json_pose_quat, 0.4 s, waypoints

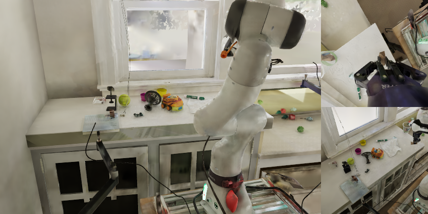R 340 -266 83, -1 0 -100, -81 59 1, 21. Camera -773 439 523, 91 -23 -36, -24 -97 0
{"arm": {"position": [0.340, -0.266, 0.083], "rotation": [0.005, 0.452, -0.892, -0.002], "gripper": 0.021}}

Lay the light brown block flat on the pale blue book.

{"arm": {"position": [0.349, -0.090, 0.107], "rotation": [-0.001, 0.325, -0.946, 0.000], "gripper": 0.000}}
